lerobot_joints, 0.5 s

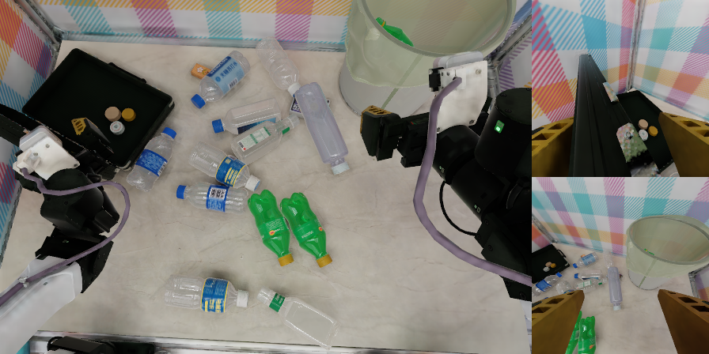R joints 16 78 84 -35 0 0, 398 -188 339, 83 25 -49, 29 -96 0, 93. L joints -8 80 31 40 -48 -11, 381 377 199, 76 64 -11, 65 -76 7, 88. Camera 157 -6 753, 30 1 -95, 5 -100 0
{"right_j1.pos": 16.5, "right_j2.pos": 77.6, "right_j3.pos": 83.7, "right_j4.pos": -35.2, "right_j5.pos": -0.3, "right_j6.pos": -0.5, "right_grip.pos": 100, "left_j1.pos": -8.2, "left_j2.pos": 79.7, "left_j3.pos": 31.0, "left_j4.pos": 40.0, "left_j5.pos": -47.8, "left_j6.pos": -11.2, "left_grip.pos": 94}

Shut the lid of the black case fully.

{"right_j1.pos": 16.5, "right_j2.pos": 77.6, "right_j3.pos": 83.7, "right_j4.pos": -35.2, "right_j5.pos": -0.3, "right_j6.pos": -0.5, "right_grip.pos": 100, "left_j1.pos": -11.5, "left_j2.pos": 90.8, "left_j3.pos": 48.9, "left_j4.pos": 22.4, "left_j5.pos": -48.5, "left_j6.pos": 6.9, "left_grip.pos": 94}
